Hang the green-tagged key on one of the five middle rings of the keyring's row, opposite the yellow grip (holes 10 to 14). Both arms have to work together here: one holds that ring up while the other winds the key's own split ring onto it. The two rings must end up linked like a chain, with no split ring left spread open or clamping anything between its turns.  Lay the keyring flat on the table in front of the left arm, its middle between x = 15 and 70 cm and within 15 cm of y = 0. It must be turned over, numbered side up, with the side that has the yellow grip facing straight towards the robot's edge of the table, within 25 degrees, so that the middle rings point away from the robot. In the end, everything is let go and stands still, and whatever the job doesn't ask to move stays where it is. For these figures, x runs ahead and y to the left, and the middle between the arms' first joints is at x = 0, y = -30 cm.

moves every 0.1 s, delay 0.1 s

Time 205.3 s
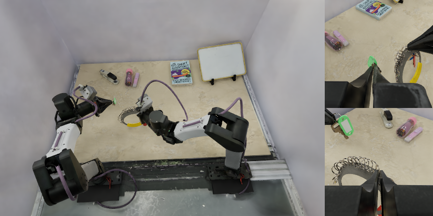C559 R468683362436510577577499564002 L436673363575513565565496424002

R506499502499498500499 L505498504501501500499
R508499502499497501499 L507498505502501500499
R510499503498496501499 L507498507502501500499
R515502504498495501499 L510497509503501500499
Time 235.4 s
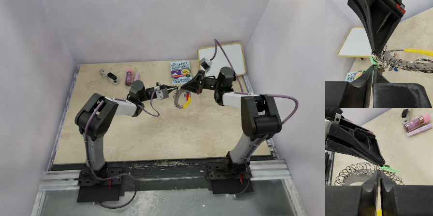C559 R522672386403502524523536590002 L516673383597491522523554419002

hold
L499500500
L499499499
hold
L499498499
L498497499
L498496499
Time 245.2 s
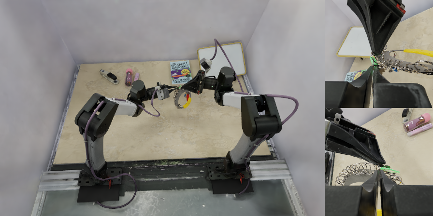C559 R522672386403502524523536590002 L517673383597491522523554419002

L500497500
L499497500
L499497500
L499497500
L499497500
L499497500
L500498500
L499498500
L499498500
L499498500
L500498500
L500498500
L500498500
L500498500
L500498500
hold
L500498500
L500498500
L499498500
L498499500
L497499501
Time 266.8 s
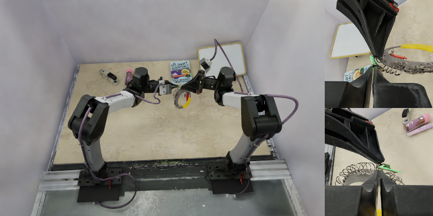C559 R522672386403501524523536590002 L517671383599511512504556418002

L499497504
L500498503
L500498503
L500498502
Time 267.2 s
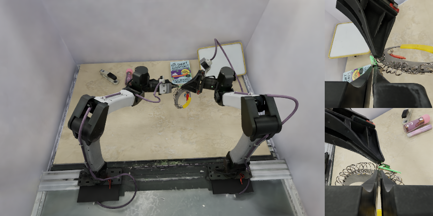C559 R522672386403501524523535591002 L517671383599511512504556417002

L500498502
L500498502
L500498502
L500498502
L500498502
L500498502
L500498502
L500498502
L500498502
L500498501
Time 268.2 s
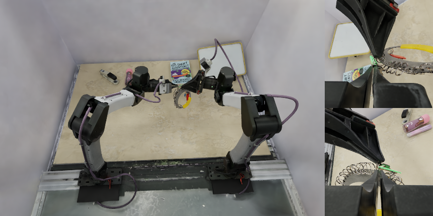C559 R522672387403501525524536590002 L518671383599511512504556417002

L500498501
L500498501
L500498501
L500498501
L500498501
L500498501
L500498501
L500497501
L500497501
L500497501
L500497501
L500496501
L500496501
L500496501
L500496501
L500496501
L500495501
L500495501
L500496501
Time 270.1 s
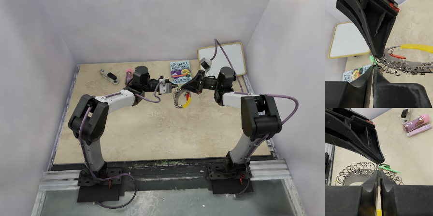C559 R522672387403502525524536590002 L518671383599512512503555417002

L500495501
L500496501
L500496501
L500496501
L500496501
L500496501
L500496501
L500496501
L500496501
L500497501
L500497501
L500497500
L500497500
L499497500
L500497500
L500497500
L500497500
L500497500
L499498500
L500497500
L500498500
L500498500
L500498500
L500498500
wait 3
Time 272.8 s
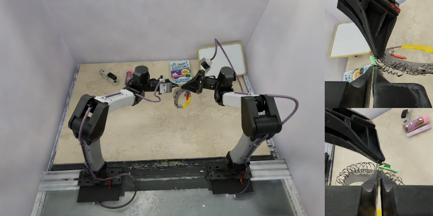C559 R522672387403501525524536590002 L518670384599511512504556417002

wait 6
L500499498
L500499498
L499499498
L499499497
L499499497
L499499496
L499499496
L499499496
L499499495
L499499495
L499499495
L499499495
L500499496
L500499497
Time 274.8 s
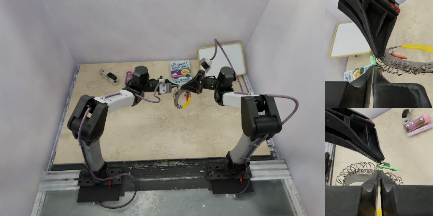C559 R522672386403501524523536591002 L517670383599511513504556417002

L501499498
L501499498
L501499498
hold
L500500499
L500500499
L500500498
L500501498
L500501498
L500501499
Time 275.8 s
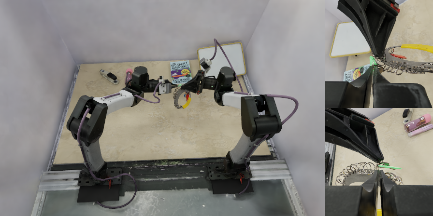C559 R522672386403501524523536591002 L517670383598511513505556417002

hold
L500501499
L500501498
hold
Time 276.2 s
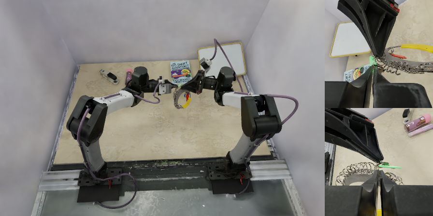C559 R522672386403501524523536591002 L517670383599511513505556417002

hold
hold
hold
hold
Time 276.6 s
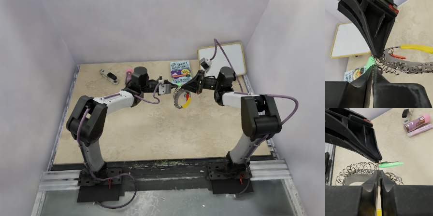C559 R522672386403502524523536590002 L517670382599511513504556418002

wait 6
L500502500
L500503500
L500503500
L500503500500500500514
L500503500500500500506
L500503500
L500508499
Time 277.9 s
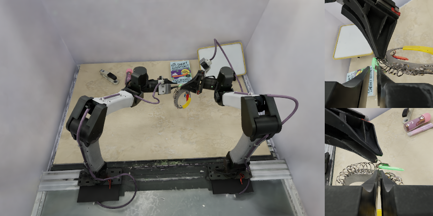C559 R522672386403502524523537590002 L517667383599509513505559419006

L499512499496500502500
L499512500496500503500
L499511500496500503500
L500510500496500502500
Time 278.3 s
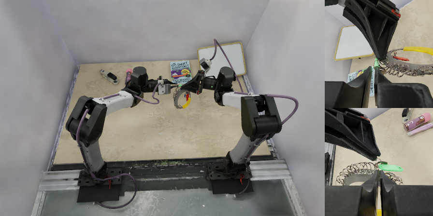C559 R522672386403502524523537590002 L517668382599509513505559419005

L500509500497500502500
L500508501
L500507501
L500506501
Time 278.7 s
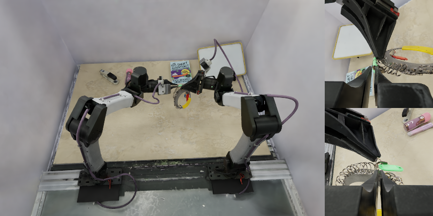C559 R522673386403502524523537590002 L517669382599510513505557418005

L500505501
L500504501
L501503501
L501503501
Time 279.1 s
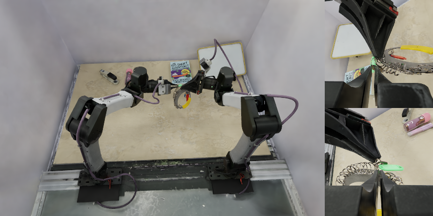C559 R522672386403502524523536590002 L516669382599510512504557418005

L500503501
L500503501
L500502501
hold
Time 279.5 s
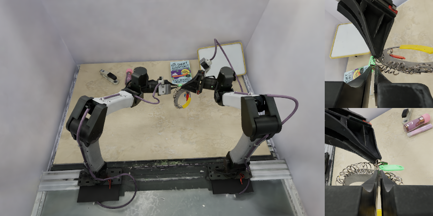C559 R522672386403502524523536590002 L517670382599511512504556417005

hold
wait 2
L500498501498503502500
L500498502495506504500
L500497502491511507500
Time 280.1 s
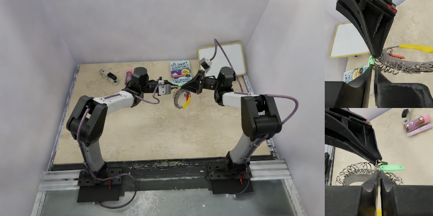C559 R522672387403502525524536590002 L517670382599512511502555417005

L499497502488514509500
L497498499487515509500
L495501496487514509500
L494505492490508510500
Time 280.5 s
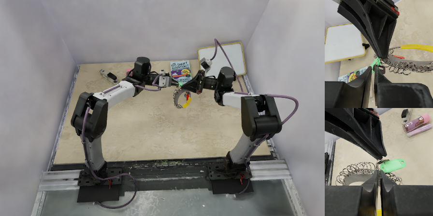C559 R522672387403502525524536590002 L518668385598519498489548413005

L495506490493503511500
L496504489496498514500
L497500493500495515500
L499496496503492518500
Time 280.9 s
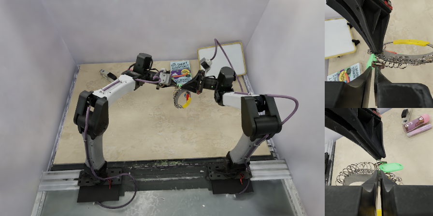C559 R522672387403502525524536590002 L516670384596529495483541411005

L500495495505491519500
L498494496506489521500
L496494497506488522500
L496493497506487523500
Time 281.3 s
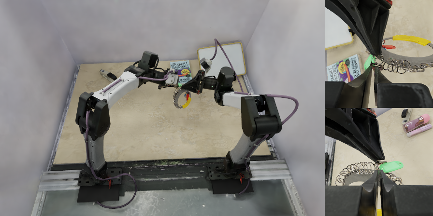C559 R522672387403502525524536590002 L517671383589546504483541411005

L496492497507487523500
L496494497506488523500
L494500499505487523500
L491506502504487523500
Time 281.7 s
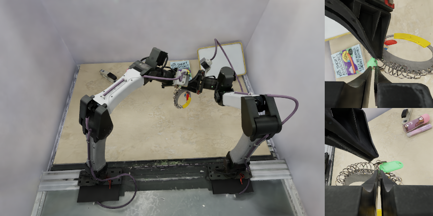C559 R522672387403502525524536590002 L519666382578561515482544412005

L490508502504487522500
L490505501504488520500
L490502500504489517500
L490499500502491512500
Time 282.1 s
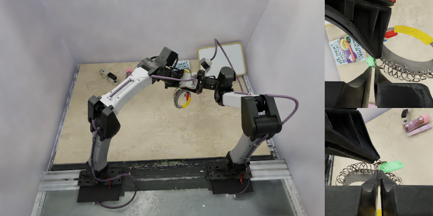C559 R522672387403502525524536590002 L518669382564573523481544412005

L491499500501493508500
L492498501500494504500
L494497501500495502500
L496495501501496501500
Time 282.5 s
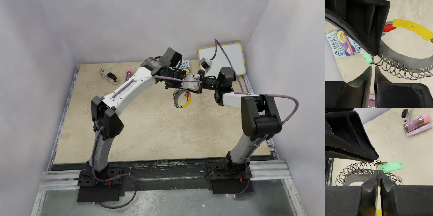C559 R522672387403502525524536590002 L517670382558577525481543412005

L497495501501497501500
L498494501
L500494500
L501496500
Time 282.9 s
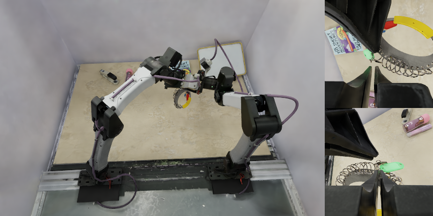C559 R522672387403502525524536590002 L516669383557578527483543411005

hold
hold
hold
hold
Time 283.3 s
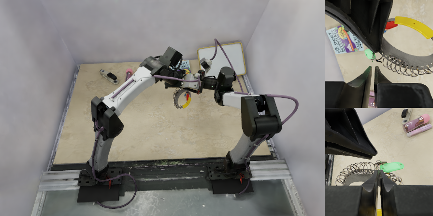C559 R522672387403502525524536590002 L516668382557578528484543411005

L503500500500500499506
L505501500500500499506
L507501501500500499505
L508501501
L508502502
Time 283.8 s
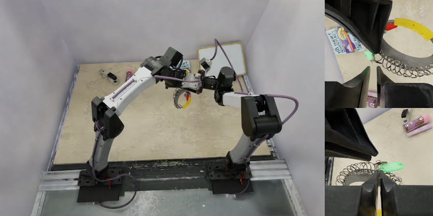C559 R522672387403502525524536590002 L517668382557577527484544411011

L505504502
L504504503
L503504503
L503502503
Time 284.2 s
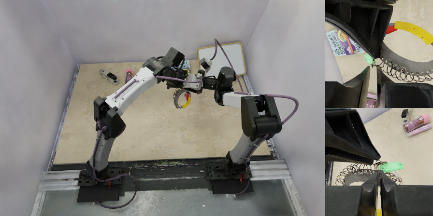C559 R522672387403502525524536590002 L518670382557578527484543411011

L503501502
L503500502
L503500502
L502500502
L502500503
L502500503
L502500503
L502500502
L502500501
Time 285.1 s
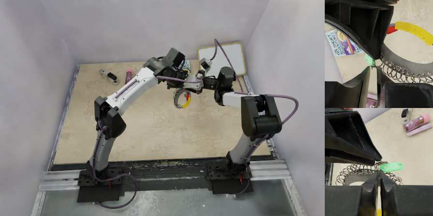C559 R522672387403502525524536590002 L518670383557578527484543411011

hold
hold
hold
L499501499
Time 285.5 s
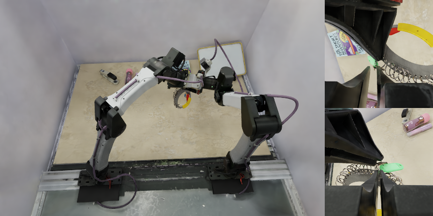C559 R522672387403502525524536590002 L519670383558577528484544412011

L499501499
L499501499
L499501499
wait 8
L499501498
L499501498
L499501498
L499502497
L499502497499500501495
L499502497499500501495
L499502498500500501495
hold
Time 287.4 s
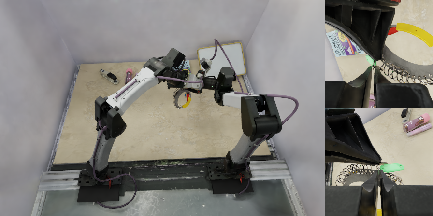C559 R522672387403502525524536590002 L519670383557577528484544411004

hold
hold
L499500499500500500507
hold
hold
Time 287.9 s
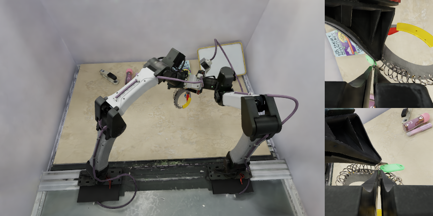C559 R522673387403502525524537590002 L519670383557577528484543411004

R500498500
R500498500 L499499499
R500498500 L499499499
R500498500
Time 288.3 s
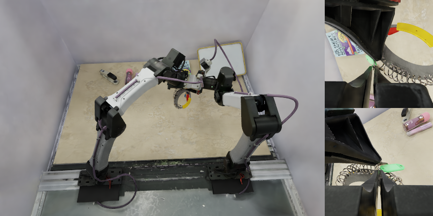C559 R522673387403502525524537590002 L519671383557577528484544411004

R500498500 L499499499
R500498500
R500498500
R500498500
R500498500
R500498500
R500498500
hold
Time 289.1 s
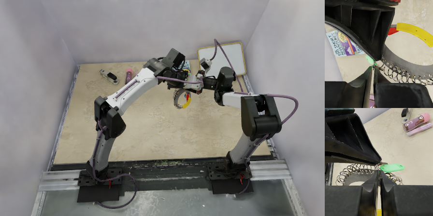C559 R522673387403502525524537590002 L519670383557577528484544412004

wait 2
L499499499
hold
L499499499
L499498499
L499498499
L499498499
L499498499
L499498499
L499498499
L499498500
L499498500
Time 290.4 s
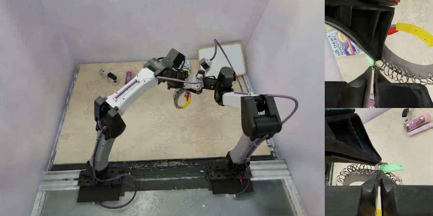C559 R522672386403502524523536590002 L519670383557577528484544411004

L499498500
L500498501
L501498501
L501498501
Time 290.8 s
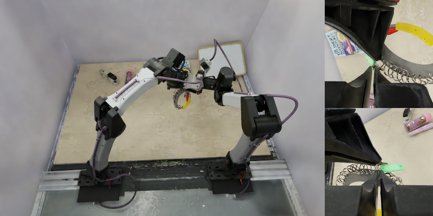C559 R521672386403502523522536591002 L518670382557578527484543411004

L501499501
L501499502
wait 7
L501499502500500500504
L501499502
L501500502
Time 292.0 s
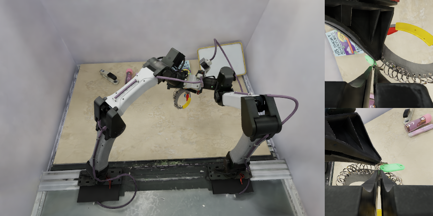C559 R521672386403501524523536591002 L518669382557578527484543411004

L502504502
L503506502
L503505502
L502505503
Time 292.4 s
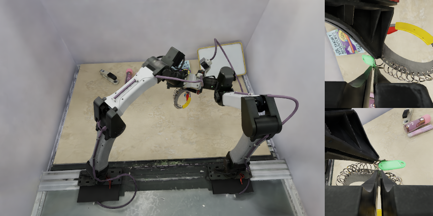C559 R522672386403501524523535591002 L518668382557577527484543411004

L502505503
L502504502
L502502501
hold
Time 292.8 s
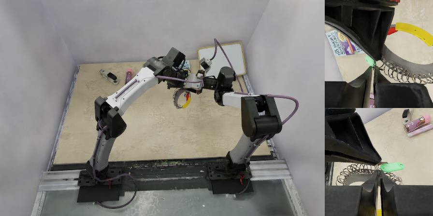C559 R522672386403501524523536590002 L519670383557578527484543411004

hold
hold
L500499500501501499514
L500499500501501500506
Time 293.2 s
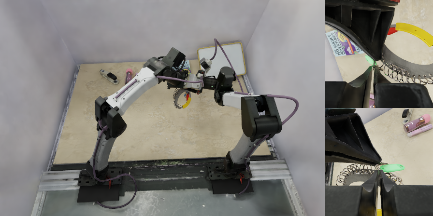C559 R522672386403502524523536590002 L519670383557578527484543411005

hold
R499501499 L501499499500501500495
R498501498
R498501498
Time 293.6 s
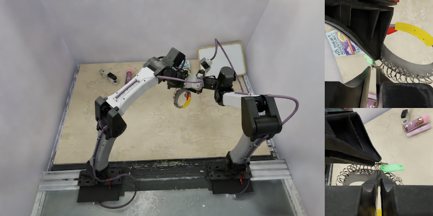C559 R522672387403502525524536590002 L519670383557578527484543411008

R499501498
R499501498
R499501498 L500499499
R499501498 L500499499
R499501498
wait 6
L499500501
L499500502
hold
L500500502
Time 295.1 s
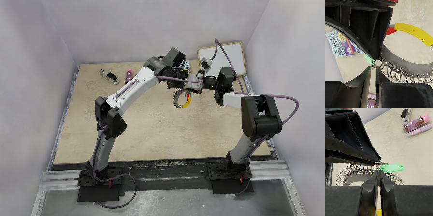C559 R522672387403502525524536590002 L519669382557578526483543411008

L500500501501500500495
L499500501501500500495
L499500501501499500495
hold
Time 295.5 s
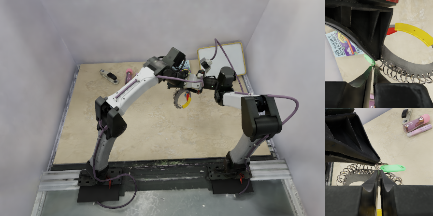C559 R522672386403502525524536590002 L519669382557578526483543411004

hold
hold
L499501501501500500505
hold
L498499500
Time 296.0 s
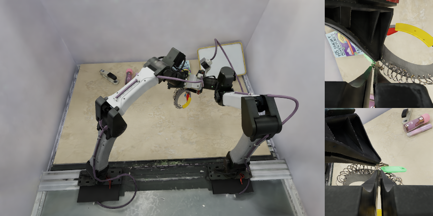C559 R522673387403502525524537590002 L519670383557578526483543411004

L498497500
R500497500 L498496500
R500497500 L498496500
R500497500 L498496500
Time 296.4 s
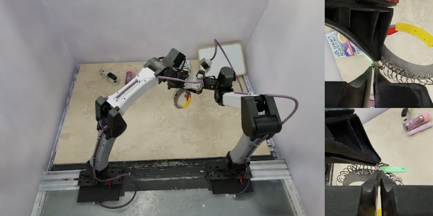C559 R522673387403502525524537590002 L519670383557578527483543412004

R500498500 L498496500
R500498500 L498497500
R500498500 L498497500
R500498500 L499497499
L498497500
L499498499
L499498499
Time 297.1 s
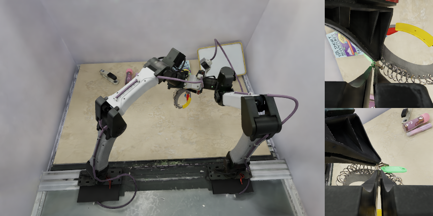C559 R522672387403502525524536590002 L519670383557577527482544412004

L499498499
hold
hold
hold
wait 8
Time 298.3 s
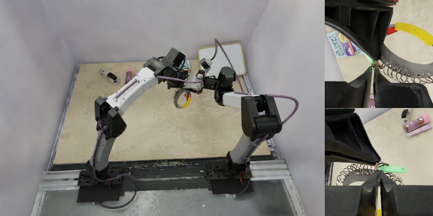C559 R522672387403501524523536590002 L519670383557577527482544412004

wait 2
L500500500499501497500
L500500500498502495500
L499500500497504491500
L500501501496506488500
L503501502496508484500
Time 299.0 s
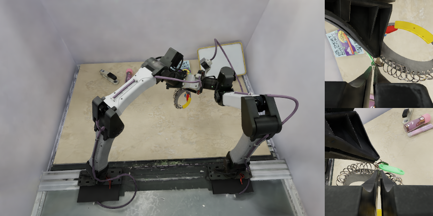C559 R522672386403502524523536590002 L517669382561575525483543411004

L505501502496510483500
L506500503497511482500
L506500502497511481500
L506500502497511482500
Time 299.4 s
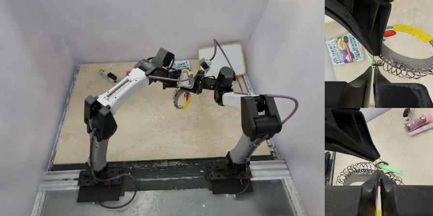C559 R521672386403502523522537590002 L517670382572567518484541410004

L507500502497511482500
L507500502498510484500
L507500502498509485500
L507500501499507489500
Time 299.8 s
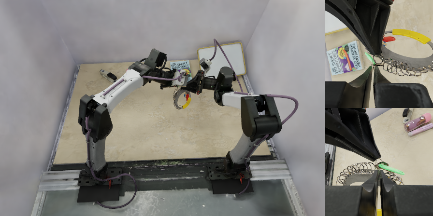C559 R521672386403502524523537590002 L516670382581557511484541410004

L508500501500506492500
L507500501500504494500
L507500500501504495500
L507500500501504495500
